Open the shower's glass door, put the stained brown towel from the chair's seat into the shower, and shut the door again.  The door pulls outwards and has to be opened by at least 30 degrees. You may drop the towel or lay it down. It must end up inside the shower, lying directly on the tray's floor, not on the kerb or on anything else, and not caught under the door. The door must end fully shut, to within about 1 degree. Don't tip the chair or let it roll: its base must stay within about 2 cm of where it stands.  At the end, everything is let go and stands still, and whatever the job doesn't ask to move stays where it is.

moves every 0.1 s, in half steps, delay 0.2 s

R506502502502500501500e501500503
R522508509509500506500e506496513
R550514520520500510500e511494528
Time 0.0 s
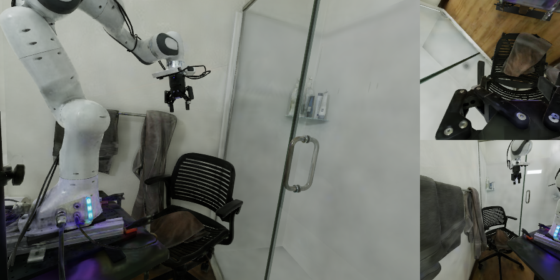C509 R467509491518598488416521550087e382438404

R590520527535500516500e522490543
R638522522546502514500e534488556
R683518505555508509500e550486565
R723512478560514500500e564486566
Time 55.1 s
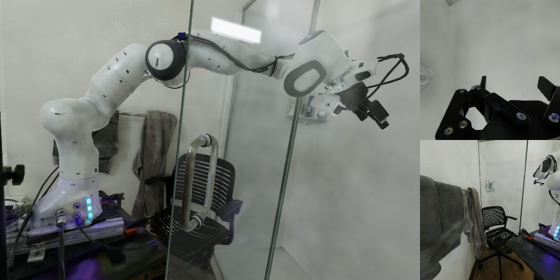C509 R626495410575565515500478597087e460466416

R243420564493462529500e295354501
R299456546491470522500e340398503
R288470548489470522500e332414511
R272484550485468522500e323430518
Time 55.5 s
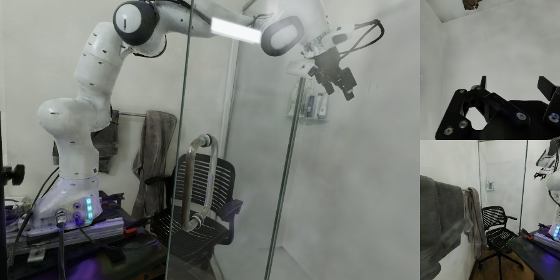C509 R597478420563573527487476596087e438447415

R243492558482466525500e301442529
R300494537483474517500e342460524
R287502534480474518500e332472535
R275522532476474518500e325488545
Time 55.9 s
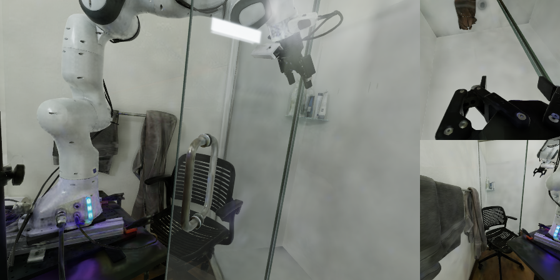C509 R566474430550580532475479594087e415438418

R251542531472472521500e311504559
R240556527470474522500e302520571
R240570516467478524500e303538579
R254582502466482521500e314556586
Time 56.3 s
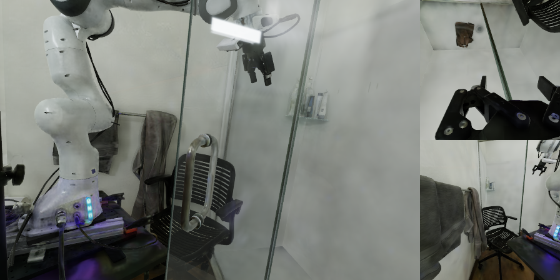C509 R534479438536589530464484592087e391436424

R274590490466486521500e330570588
R296594478469488520500e352580588
R319592469471492519500e372584585
R342584464474494518500e392586582
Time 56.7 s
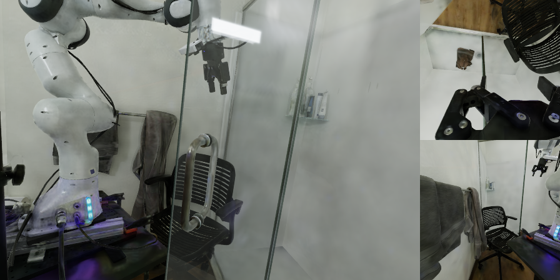C509 R498493441520596519458491590087e367443434

R366574462477496515500e411584574
R389562465480498512500e428578568
R412546467482498508500e445568558
R435530474485498505500e459556549
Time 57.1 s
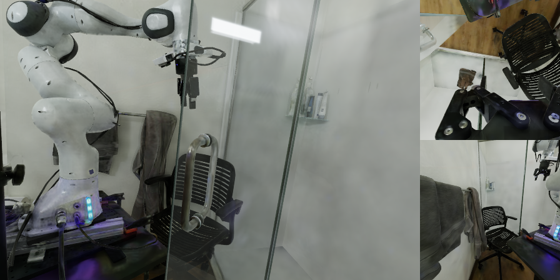C509 R476507437509599509457495590087e352454443

R458512481488498502500e476540538
R479496487491496501500e490524526
R493484491494496500500
R502478494496496500500
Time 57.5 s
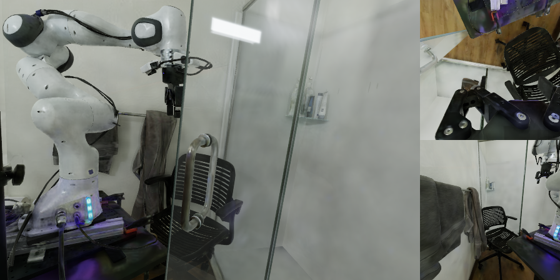C509 R467514435506600504459499591087e345461448

R504476495
R506476496
R505476498497494501500
R504476500
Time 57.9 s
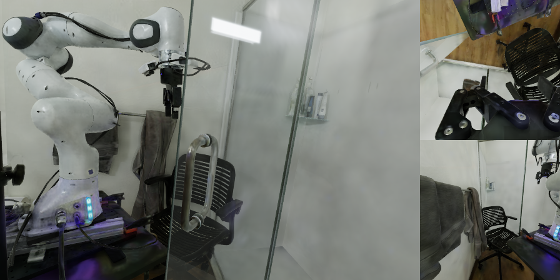C509 R467515434506600504459499591087e345462449

R506478502
R506484502
R504492501
hold
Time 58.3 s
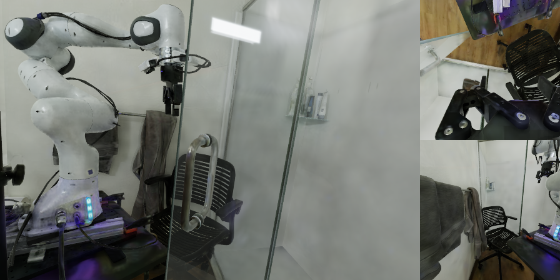C509 R467512434506600503457501590087e345462450

hold
R502504501
hold
hold
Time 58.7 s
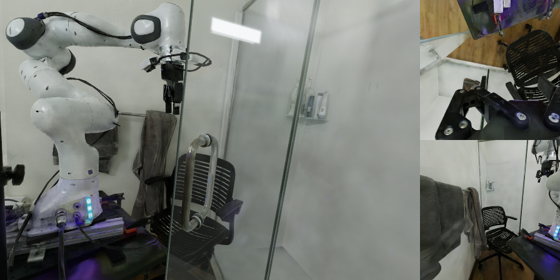C509 R467511434506600502457500590087e346462450

hold
hold
hold
hold
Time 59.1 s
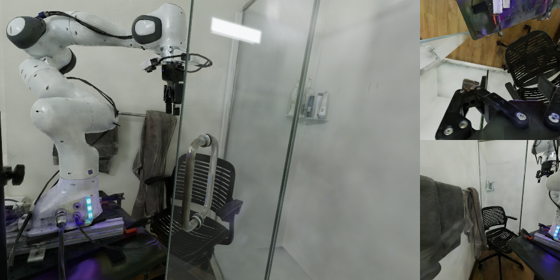C509 R467512434505600503457500590087e346461450

R489498472501498496495
R476494446503494493495
R466492422506492491500
R468498438506494491500
R462502438506494491494
R457506434506492491494
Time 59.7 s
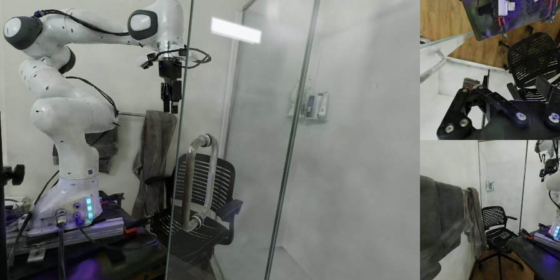C509 R465509425507600504454500589082e345462449

R452504421506490491500
R461506440506494491500
R461506440506492491495
R460506437506492491495
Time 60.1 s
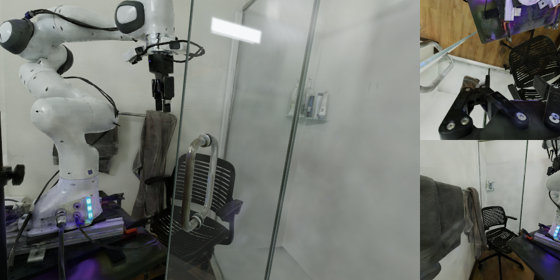C509 R461508415510599506451500587076e343463448

R455506424506490491500
R456506416507490488494
R458506415509488488494
R460506416510488487500
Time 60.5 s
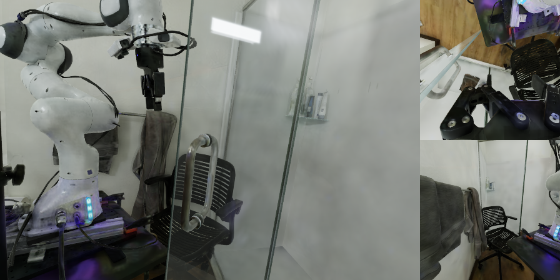C509 R456507403513599508447500585069e341464447

R475510415510486487495
R489512414512486485495
R503512411513486484500
R523514408514486482500
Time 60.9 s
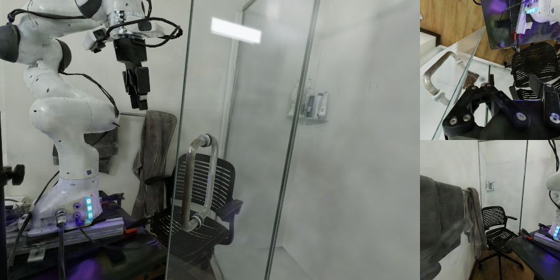C509 R450507390518598513442500581059e341464445

R538516408516486482500
R549518408516486482500
R562520413517486483500
R573522419517486483500
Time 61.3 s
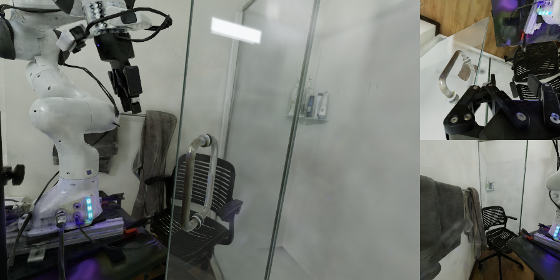C509 R452509376525595520437500578059e344458439

R582520427520484482500
R587520431521486480500
R589518432523486479500
R588518429521486478500
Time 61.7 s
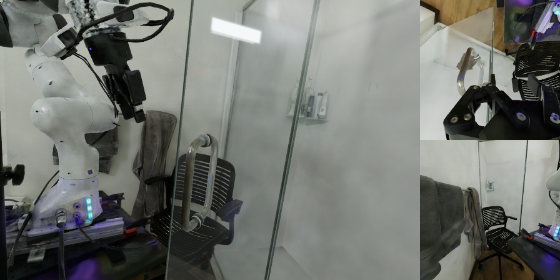C509 R460513364530591529432499573059e352450427

R588518429521488478500
R589520427521488478500
R589522427521488480500
R590538447517490483500
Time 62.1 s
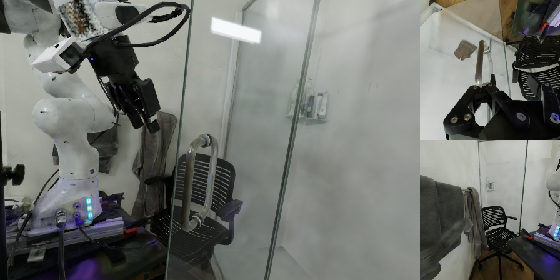C509 R469516354536584540427499568059e364443414

R590552467514492486500
R570544487508494490500
R559550508505498493500
R551548522503500493500
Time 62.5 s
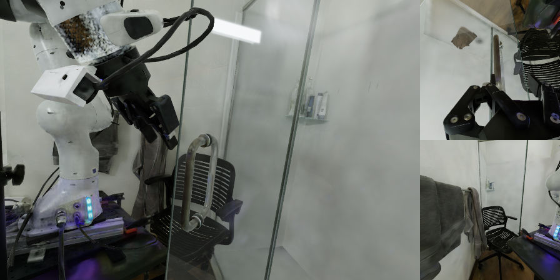C509 R480522348539579548423499564059e377439405

R542536525503502493500
R537538532504502491495
R534538533504504491495
R532538534506504491500
